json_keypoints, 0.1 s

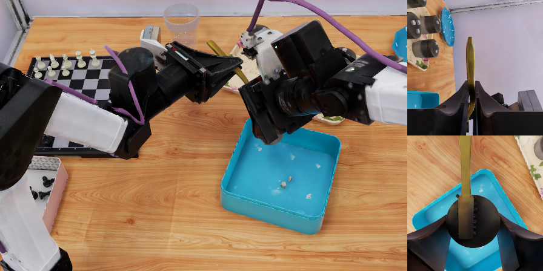R 289 -42 136, 54 44 -72, 64 -77 0, 56. L 370 25 195, 74 -67 -2, -7 -10 99, 7. Camera -245 9 765, 62 8 -78, 6 -100 -5
{"right": {"points": [224.0, -94.9, 221.5, 264.6, -12.5, 135.4, 312.9, -70.9, 135.6]}, "left": {"points": [280.6, 105.1, 196.8, 368.6, 23.2, 208.2, 370.5, 26.0, 181.3]}}

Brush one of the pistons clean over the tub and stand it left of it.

{"right": {"points": [224.2, -90.8, 222.0, 269.3, -14.0, 136.0, 308.1, -60.3, 136.2]}, "left": {"points": [313.1, 160.2, 217.0, 416.9, 99.9, 226.2, 418.4, 102.7, 206.5]}}
